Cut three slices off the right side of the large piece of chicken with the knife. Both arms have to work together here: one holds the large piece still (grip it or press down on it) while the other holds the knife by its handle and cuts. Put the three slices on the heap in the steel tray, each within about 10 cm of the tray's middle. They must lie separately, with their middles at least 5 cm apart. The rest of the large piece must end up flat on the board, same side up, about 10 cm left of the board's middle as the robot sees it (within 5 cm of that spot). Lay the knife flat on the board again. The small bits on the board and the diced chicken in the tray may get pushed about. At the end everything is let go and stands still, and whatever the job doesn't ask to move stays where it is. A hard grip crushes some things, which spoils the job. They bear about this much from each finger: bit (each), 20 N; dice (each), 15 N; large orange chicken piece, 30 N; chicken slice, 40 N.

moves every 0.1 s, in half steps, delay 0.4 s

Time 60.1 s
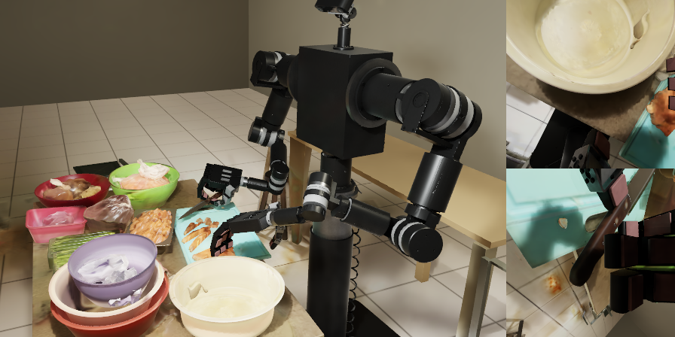C520 R453716743430552450437488576000e529661800 L507698600522554581582444515117e613664563 E500560

R499512502
R499520502e531502491
R500526500e541504485
R504530504
R501526503
R500520500e527502486
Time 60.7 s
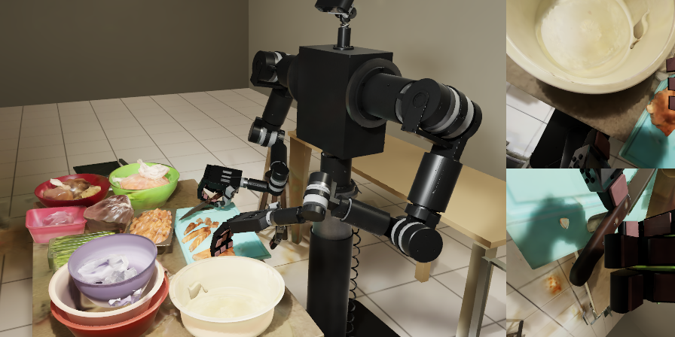C520 R452717743430552450436488576000e530661799 L508698600522554581582444515117e613664563 E500560

R500516500e531502486
R503512504
R502506501
hold
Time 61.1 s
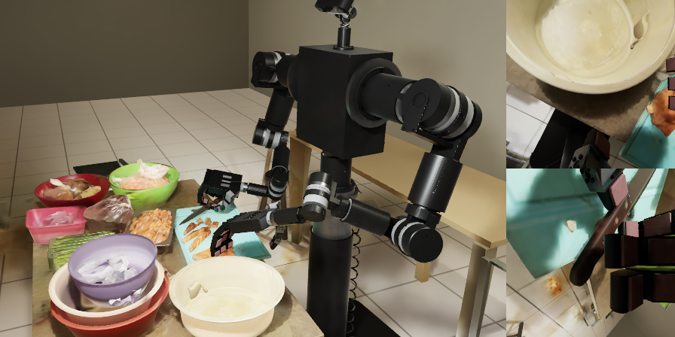C520 R452723743430552450436488576000e534662796 L508698600522554581582444516117e613664563 E500560

Re512498499
Re512498499
hold
hold
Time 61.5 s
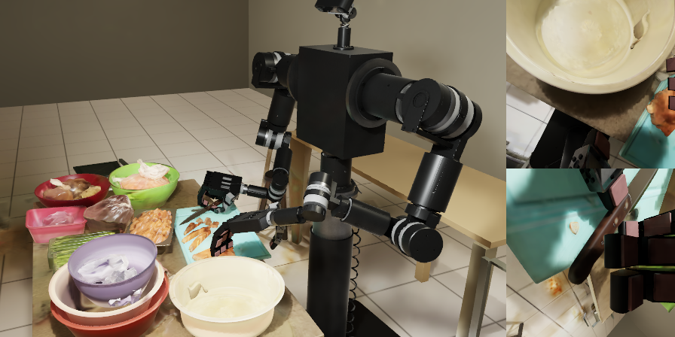C520 R452725744430552450437488576000e538663794 L508698600522554581582444516117e613664563 E500560

R498500499501498498514
R498500499501498498506
R500498500500500500510
R503498499500500500515e516500495
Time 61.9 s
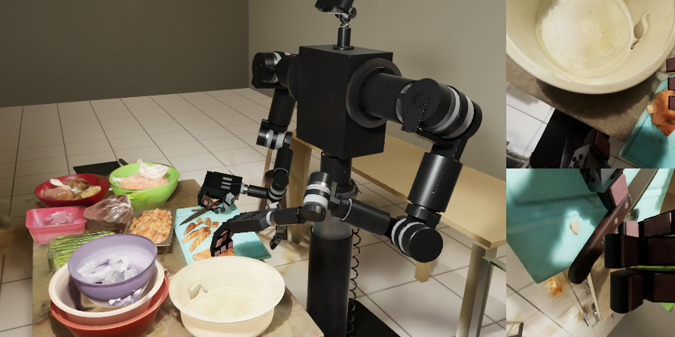C520 R453725744430552450436488576000e539662793 L508698600522554581582444516117e613664563 E500560

R503492499500500500519e519498498
R503486499500500500514
R502470496500500500514
R504456497500500500508
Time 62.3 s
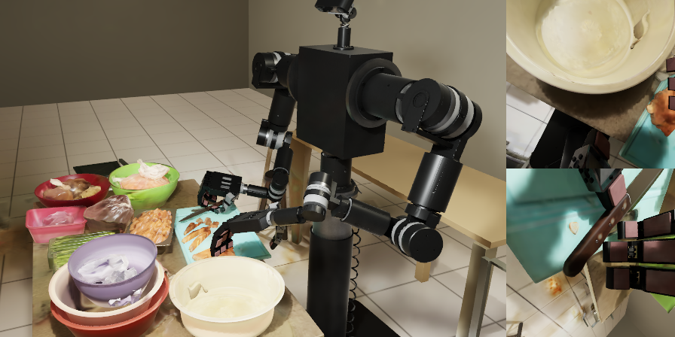C520 R452724743431552450436488576019e539662794 L508698600522554581582444516117e613664563 E500560

R501450485501498498507
R499448470501496498505
R497460443499492497500
R494476421502488496500
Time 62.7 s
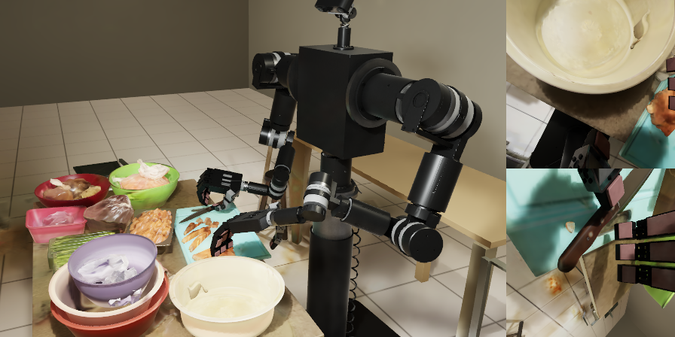C520 R453718743430552450436488576045e542661795 L508698600522554581582444516117e613664563 E500560

R492486403503486495500
R493494392501486494500
R493496387501486494500
R493496387503486495500
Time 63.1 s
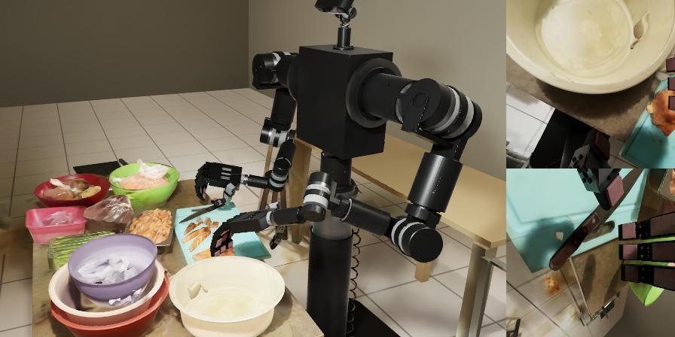C520 R453710732434554448432488572049e542662794 L508698600522554581582444515117e613664563 E500560

R494496386501486494500
R494496386501486494500
R493494387503484495500
R493494387503484495500
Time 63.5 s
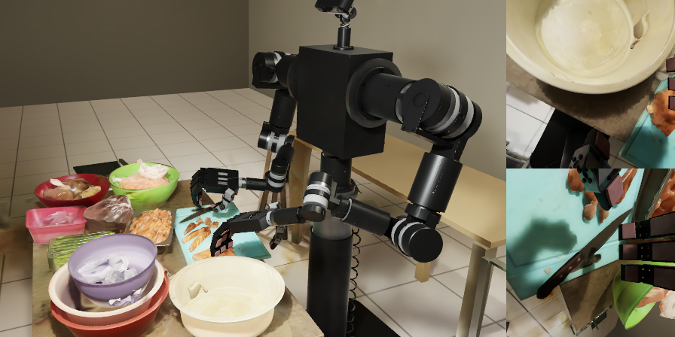C520 R452710712442558443426490566049e540664784 L508698600522554581582444515117e613664563 E500560

R492498394501486494500
R494502399501488494500
R495510424502490496500
R496514445501492498500
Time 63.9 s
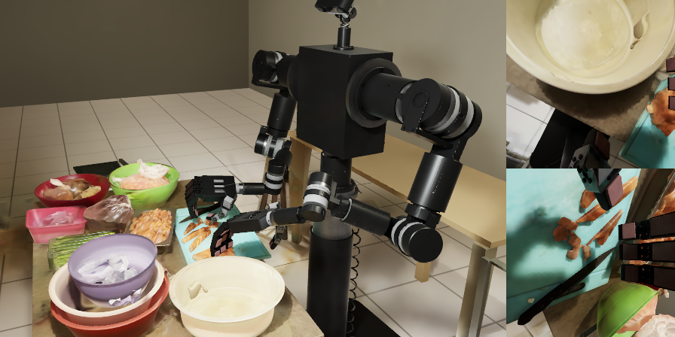C520 R450709688451562439418492557049e536666769 L508698600522554581582444515117e613664563 E500560

R496516471
R499516488
R499510497
hold
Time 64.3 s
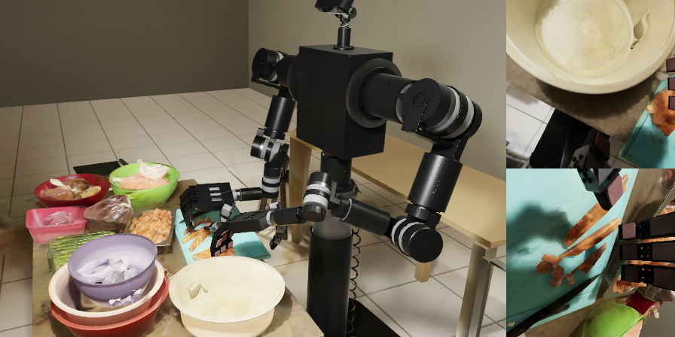C520 R449711670458564436414495550049e532666757 L508698600522554581582444516117e613664563 E500560

hold
hold
R500506500
R502514501
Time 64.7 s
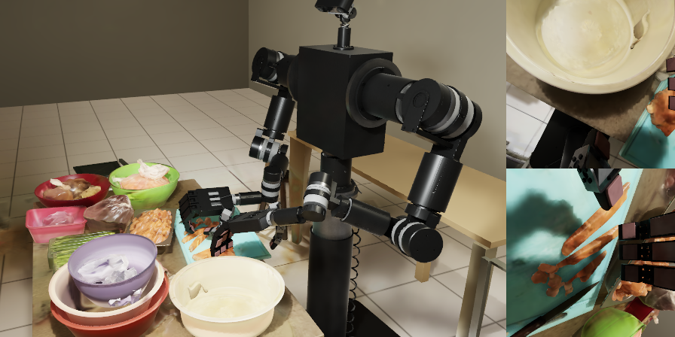C520 R449714667459564435413495549049e530666754 L508698600522554581582444516117e613664563 E500560

R501526503
R499532502
R499532502
R499530502500502500500
R498522499e510496480
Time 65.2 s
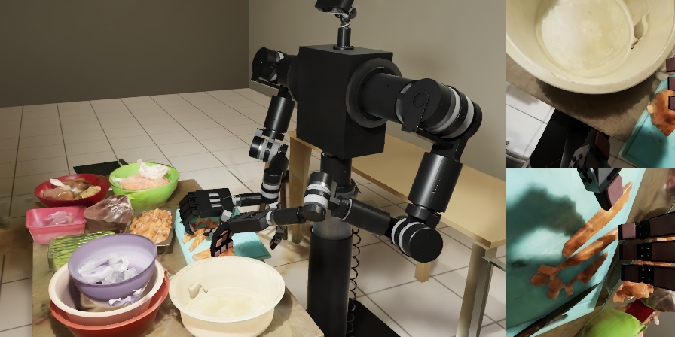C520 R449716667459564435413495549049e530666753 L508698600522554581582444516117e613664563 E500560

R497514496e510498485
R496512496501500498491
R492508494500500500491
R490506493500500500494
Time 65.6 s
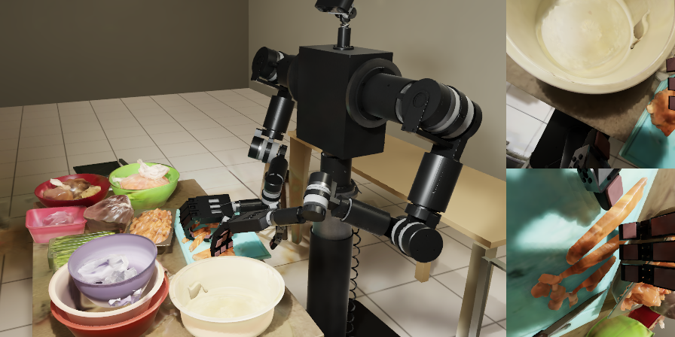C520 R449722667459564435414495550049e529665751 L508698600522554581582444516117e613664563 E500560

R488506492502500501492
R490506493500500500489
R494504495500500500487
R496502498500500500496
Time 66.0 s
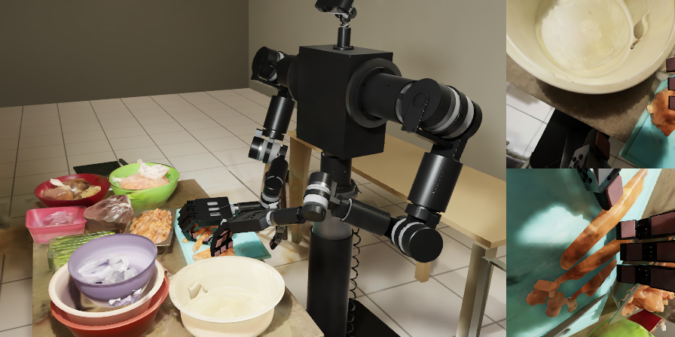C520 R448725666459564435414495550035e529665748 L508698600522554581582444516117e613664563 E500560

R499500497500500500495
Re511500496
Re512500499
hold
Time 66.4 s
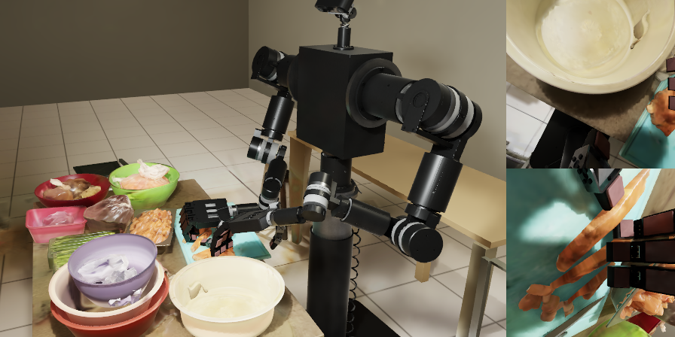C520 R446726665458564436414495550016e528664746 L508698600522554581582444516117e613664563 E500560

hold
hold
hold
hold
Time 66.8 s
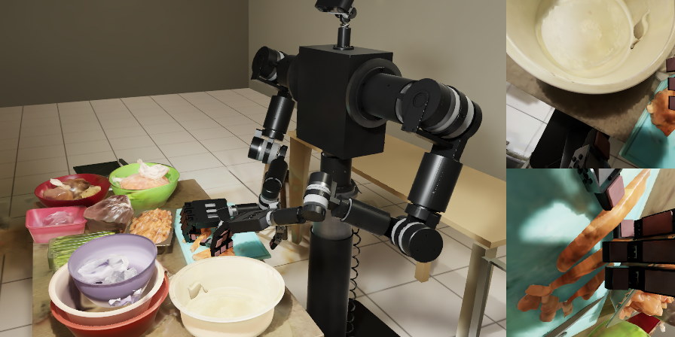C520 R446726665459564436414495550014e529664745 L508698600522554581582444516117e613664563 E500560

R500494500
R500488500
R496470503
R496456504
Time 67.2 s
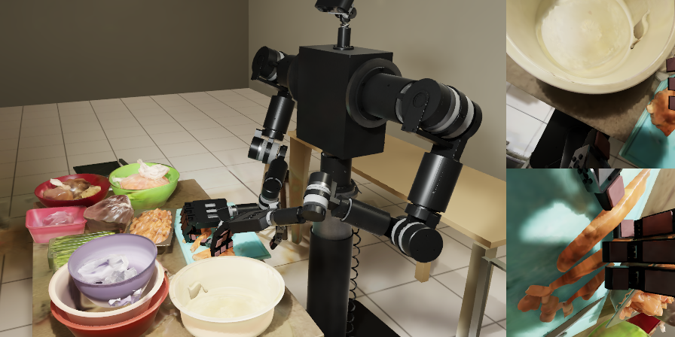C520 R446725665458564436414495550014e529664745 L508698600522554581582444516117e613664563 E500560

R488440507
R479426510
R464424518497506501500
R450428524496512500500
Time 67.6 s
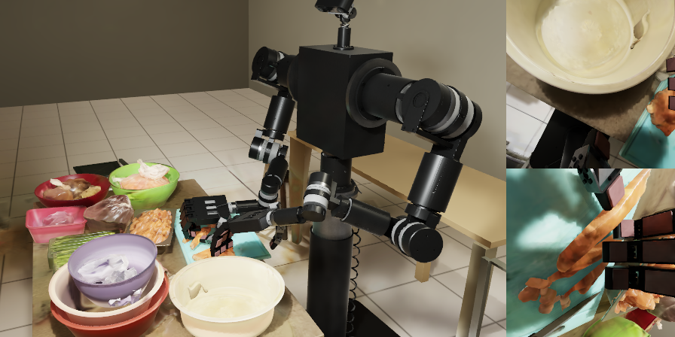C520 R446720665459565436414494550014e530664748 L508698600522554581582444516117e613664563 E500560

R437438529495518502500
R428446533494522504500
R422456535495520502500
R420466536495520502500
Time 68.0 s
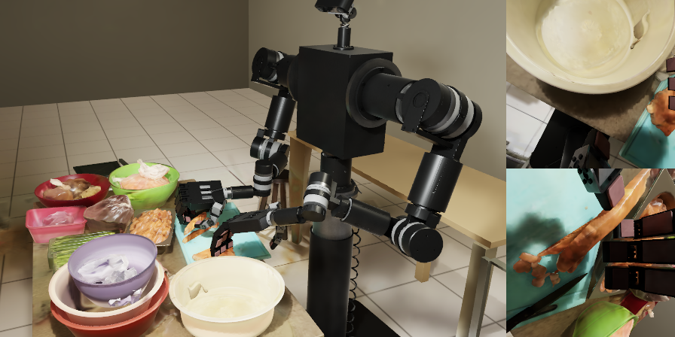C520 R440705668457564437415494553014e531665751 L508698600522554581582444516117e613664563 E500560

R417478537496518504500
R417490537496516503500
R419500538497516501500
R422506535496514503500
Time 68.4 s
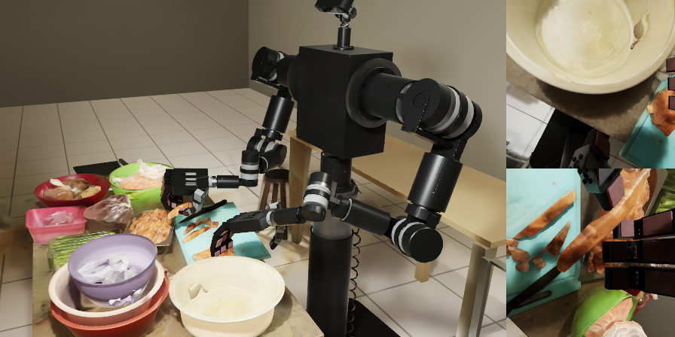C520 R424695675447561442424495565014e526664748 L508698600522554581582444516117e613664563 E500560

R438514527499510502500
R453524524500508500500
R471528513
R486528506
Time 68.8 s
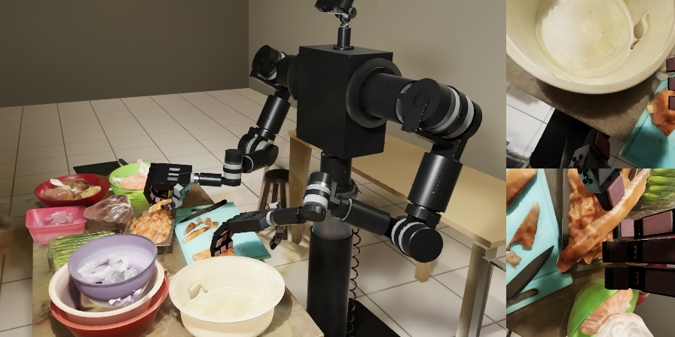C520 R407694683439559447432496574014e516662744 L508698600522554581582444516117e613664563 E500560

R494520504
R499512502
R500504500
hold
